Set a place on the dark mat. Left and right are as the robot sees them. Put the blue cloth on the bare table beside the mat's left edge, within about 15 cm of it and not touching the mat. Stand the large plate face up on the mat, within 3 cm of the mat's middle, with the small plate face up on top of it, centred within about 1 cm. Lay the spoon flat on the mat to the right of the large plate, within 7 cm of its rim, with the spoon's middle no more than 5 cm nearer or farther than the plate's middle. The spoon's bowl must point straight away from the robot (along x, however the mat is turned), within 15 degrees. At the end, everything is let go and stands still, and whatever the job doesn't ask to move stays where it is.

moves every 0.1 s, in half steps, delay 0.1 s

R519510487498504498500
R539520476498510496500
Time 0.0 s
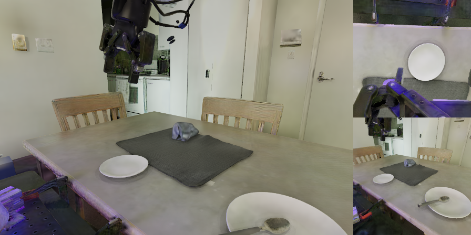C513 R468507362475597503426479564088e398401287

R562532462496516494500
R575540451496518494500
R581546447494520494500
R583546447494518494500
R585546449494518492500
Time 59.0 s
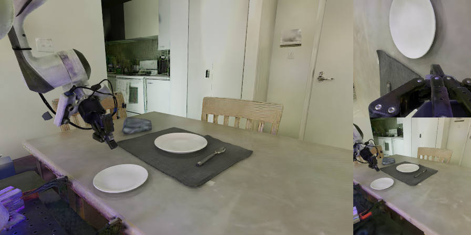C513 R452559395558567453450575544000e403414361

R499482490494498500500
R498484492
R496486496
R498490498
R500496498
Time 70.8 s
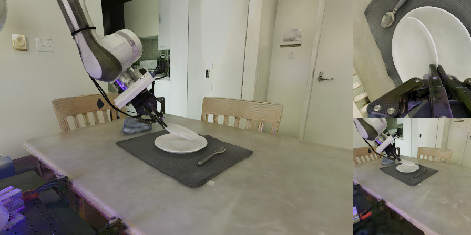C513 R491550421562578508423562488005e421409355

R501504514502494504496
R501504514502494504496
R503502512
R504502506
R502502504
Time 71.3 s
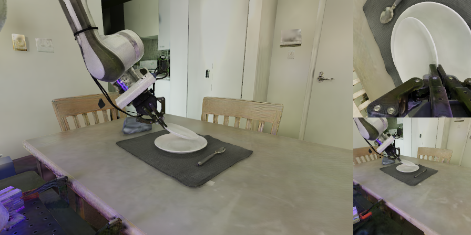C513 R491551422561579510422562486005e421409356

hold
hold
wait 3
R498514500
R500532500
R500544500
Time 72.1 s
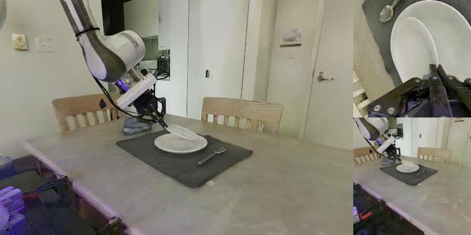C513 R491552423560579511422561485005e421410358

R500550502
R500544504
R498538506
R496530506
R492528504
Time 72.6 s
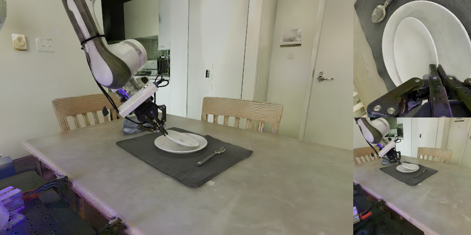C513 R492558422561579511423562484005e421414363

R490526503
R486532501
R486536499
R484542497
R484540497
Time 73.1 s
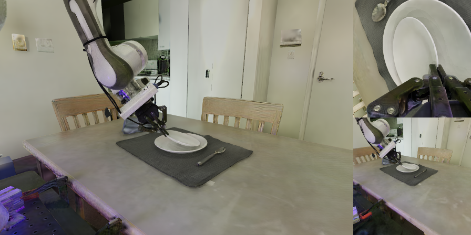C513 R492559423562578511423563485005e421415364

R484538497
R484534497
R486530495
R486528495
R486528495
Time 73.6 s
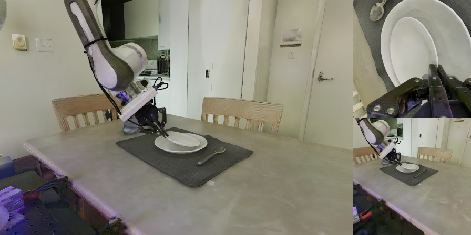C513 R492560423562578511424563485005e420416365

R486528495
R488524495
R492516495
R494508494
R496500496
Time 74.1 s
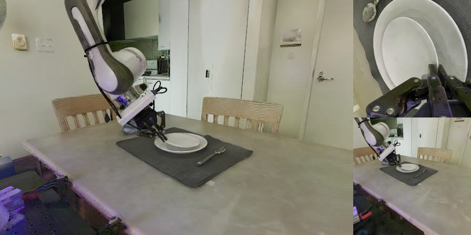C513 R490564423561579511423562486007e420418367

R498498496
R498496496
R498496496
R498496496
R498496496500500500514
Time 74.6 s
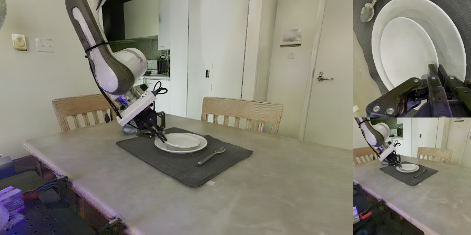C513 R490564423560579511422561486007e421418367

R498496496500500500512
R498496498500500500512
R508488501
R508488503
R506490504
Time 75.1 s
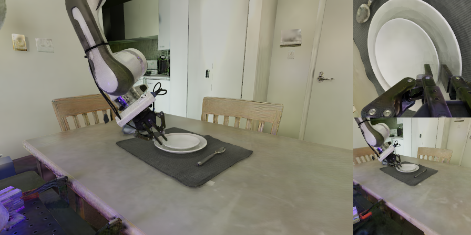C513 R489565422559580510421560486019e421418367

R506490504
R506490504
R506490504
R506490504
R506490504
R504490504
R502492504
R500496502
hold
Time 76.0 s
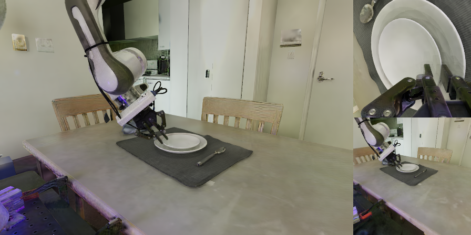C513 R490564423560579511422561487019e421417367

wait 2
R492488497
R482476495
R467454492
R457434487
R447402481500502502540
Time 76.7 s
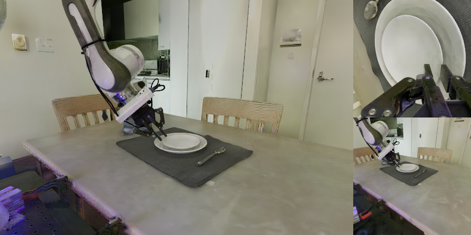C513 R488559424561578512423563485019e420413361

R440374476500504502540
R444366473500504504540
R448366471498502506540
R460408472499502508540
R472450476499502508540
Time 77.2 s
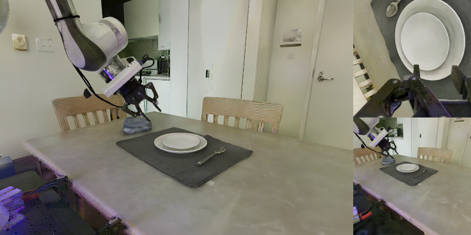C513 R480535423563577512424564486061e420402342

R481484479498502506532
R487504485496502504523
R491510491496504504515
R494510496498504504506
R494506500
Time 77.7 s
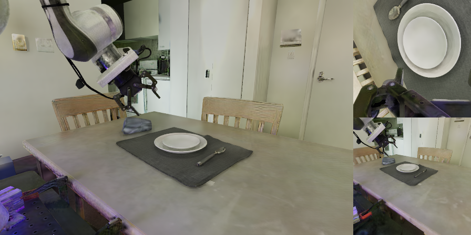C513 R478534420561578511423562486089e422399335

R498504502
R500504502
R502504500
R504502500
R504502502
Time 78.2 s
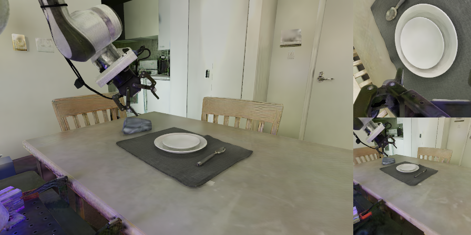C513 R478534420561579511422561487089e422399335

hold
hold
R500500504
R500500504
R500500504
R500500504
R502500504
R502500504
R500500504
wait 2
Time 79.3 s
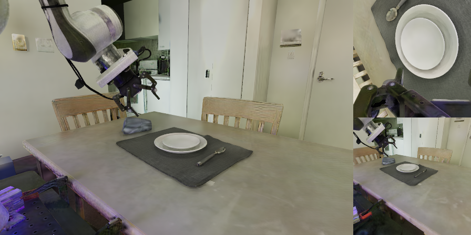C513 R478535420561579511422562487089e422399335

hold
hold
hold
hold
hold
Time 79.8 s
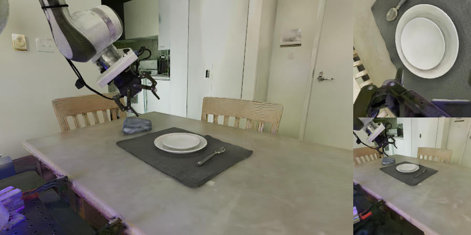C513 R478535420561579511422562487089e422399335

done
